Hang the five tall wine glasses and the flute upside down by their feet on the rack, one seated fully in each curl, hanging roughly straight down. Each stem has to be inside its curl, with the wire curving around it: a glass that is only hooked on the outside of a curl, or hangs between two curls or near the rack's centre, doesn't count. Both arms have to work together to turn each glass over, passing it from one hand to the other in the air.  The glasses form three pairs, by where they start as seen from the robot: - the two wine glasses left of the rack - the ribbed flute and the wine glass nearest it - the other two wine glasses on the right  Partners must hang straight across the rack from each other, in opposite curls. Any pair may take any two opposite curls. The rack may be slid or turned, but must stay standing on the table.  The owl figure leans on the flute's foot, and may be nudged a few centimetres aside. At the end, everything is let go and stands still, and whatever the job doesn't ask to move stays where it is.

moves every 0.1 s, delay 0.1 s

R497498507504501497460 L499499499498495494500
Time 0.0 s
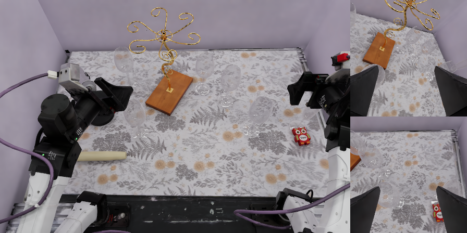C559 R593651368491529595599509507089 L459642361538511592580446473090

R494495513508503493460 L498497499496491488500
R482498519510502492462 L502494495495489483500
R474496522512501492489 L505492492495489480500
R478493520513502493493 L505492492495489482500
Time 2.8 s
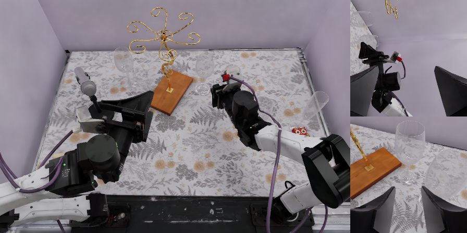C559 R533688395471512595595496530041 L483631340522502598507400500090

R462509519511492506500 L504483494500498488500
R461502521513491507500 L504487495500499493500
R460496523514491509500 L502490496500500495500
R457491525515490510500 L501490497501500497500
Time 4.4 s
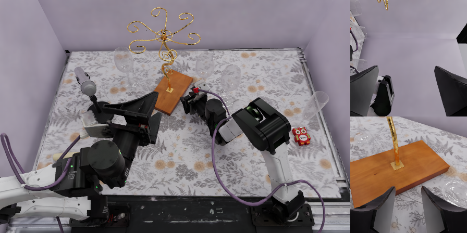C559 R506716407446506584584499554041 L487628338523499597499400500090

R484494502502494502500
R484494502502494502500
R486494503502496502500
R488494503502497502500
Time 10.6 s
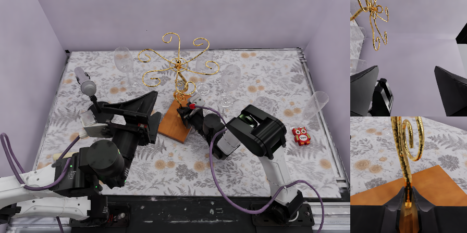C559 R500717392438502578578499562008 L486627338523499597498400499090

R515500502498503500493
R515500502498503500493
R515500502498503499493
R513499502498503500493
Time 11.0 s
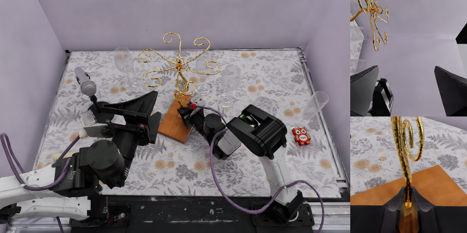C559 R501717392438503578578499562008 L486627338523499597498400499090

R508499502498503500493
R503499501
hold
hold
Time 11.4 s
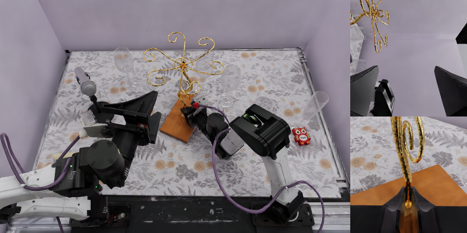C559 R503717392439504579579499561008 L486627338523499597498400499090

hold
hold
hold
hold
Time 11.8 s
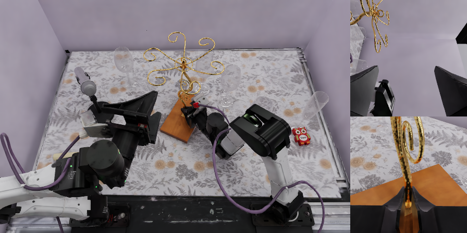C559 R504717393440504580580499560008 L486627338523499597498400499090

hold
R498499499
R498499499
R498499499
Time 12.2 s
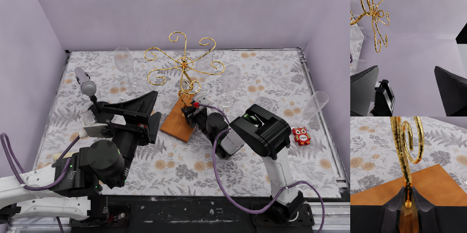C559 R504717393440505580580499560008 L486627338523499597498400499090

R498499499500499501533
R498499499500499501533
R498499499501499500529
R497499499503498497500
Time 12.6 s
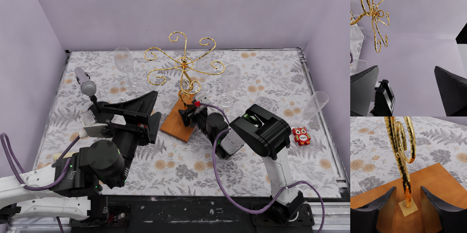C559 R504717393442505581581504558039 L486627338523499597498400499090

R498500499504498496500
R499499500504498496500
R499499500503498497500
R498499500503498498500
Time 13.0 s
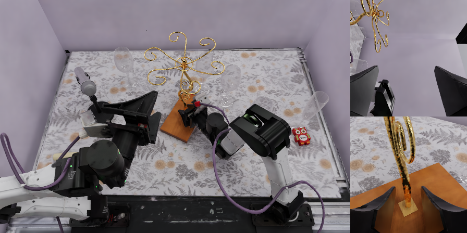C559 R504717393442505581581503558040 L486627338523499597498400499090

R498500499502498498500
R503498491500498498500
R508497482497498497500
R517495472494499496500
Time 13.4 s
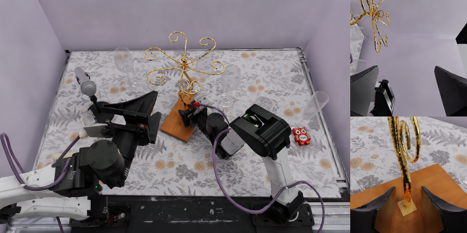C559 R506718391441506581581499559040 L486627338523499597498400499090

R523490467493500496500
R519492471493500496500
R523497471493502497540
R528503472493505499540
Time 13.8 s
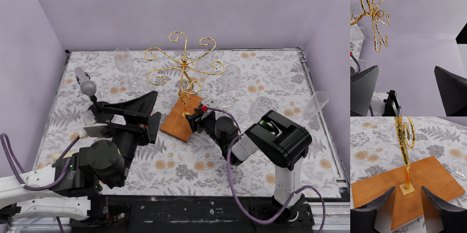C559 R511711384441508580580499559045 L486627338523499597498400499090

R532507471493507499539
R535501474494510499513
R536494477496512499508
R537493479496513499500
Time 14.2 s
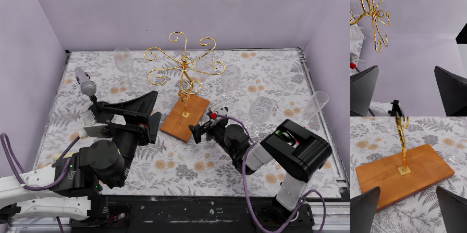C559 R521709373445512583583499556089 L486627338523499597498400499090

R539495478495515497500
R541500478492517495500
R541505477490517493500
R544507477488518493500
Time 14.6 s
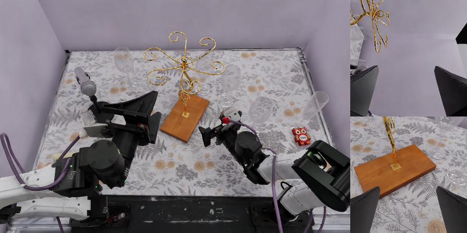C559 R530700366454509588589498546089 L486627338523499597498400499090

R547513477486519493500
R547519476484519492500
R550521478482519493500
R552523480481519494500
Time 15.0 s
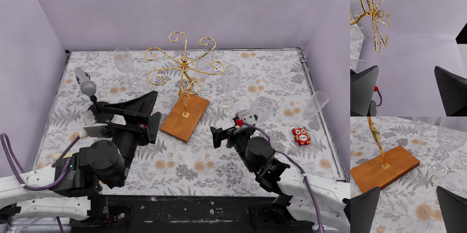C559 R540693361465510593593500536089 L486627338523499597498400499090

R552521483481518495500
R552514489483516495500
R553505495484514496500
R548500498486511497500
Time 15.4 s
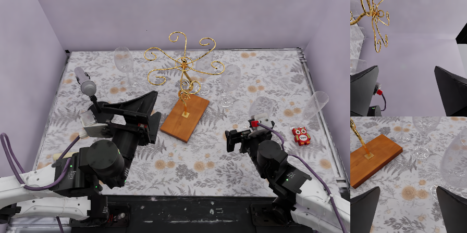C559 R556693356480519596598502520089 L486627338523499597498400499090

R538499499487505497500
R526503499487500497500
R518503501488496497500
R511500501491495498500
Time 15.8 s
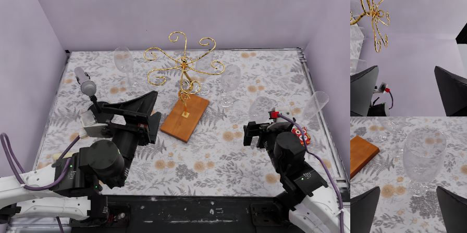C559 R569690358490526596599502510089 L486627338523499597498400499090

R507498501493494498500
R501499501494495499500
R502499501494496499500
R502498502495497499500
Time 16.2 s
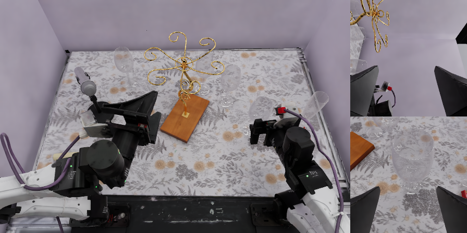C559 R572689358487529595599501513089 L486627338523499597498400499090

R505497503495498499500
R506496503496498499500
R506495504496498499500
R504496503496498500500
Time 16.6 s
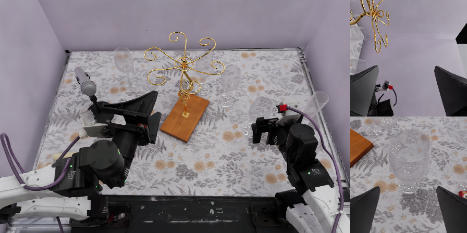C559 R574689359487531594599500514089 L486627338523499597498400499090

R501498502496498500500
R499499501497499500500
R498500500497499500500
hold
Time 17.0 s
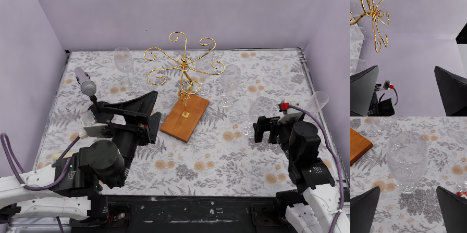C559 R574688359485532594599499516089 L486627338523499597498400499090

hold
hold
hold
hold
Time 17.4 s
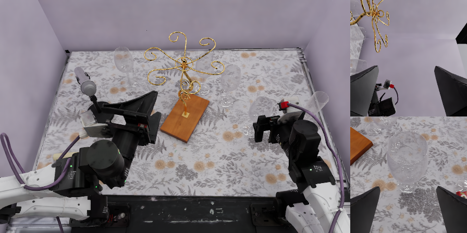C559 R574688359485534593599499516089 L486627338523499597498400499090

hold
hold
hold
hold
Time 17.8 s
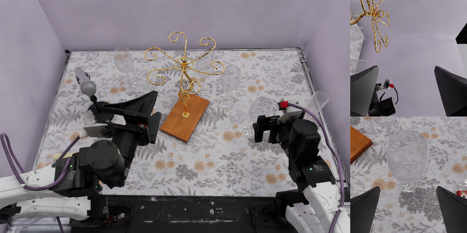C559 R574688359485534593599499516089 L486627338523499597498400499090

R497492514505500502500
R494486527510500503500
R492490536510500503500
R492494538510500503500
R492499535507500502500
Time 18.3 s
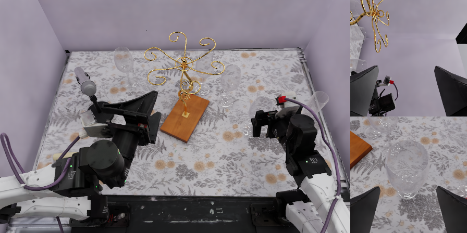C559 R573689367485533593599500516089 L486627338523499597498400499090

R493503532506500502500
R494508526503501501500
R495508522502501501500
R497504513501501501500
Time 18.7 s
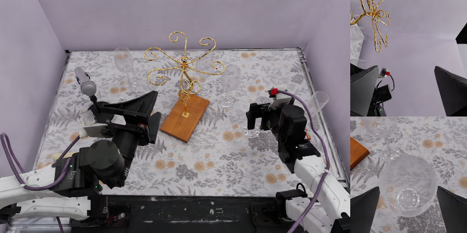C559 R571694374484535592599500517089 L486627338523499597498400499090

R499501506501501501500
R500495503503501501500
R500492503504501501500
R500492503504501501500
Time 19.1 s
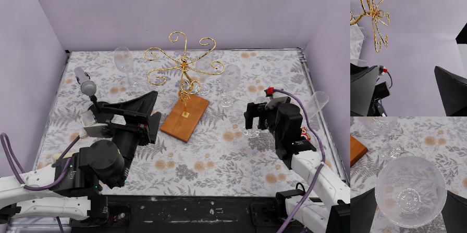C559 R571697375484538591598500517089 L486627338523499597498400499090

R500492502504501501500
R500493502503501501472
R500493502503501501472
R500493502503501501479
R500494502503501501488
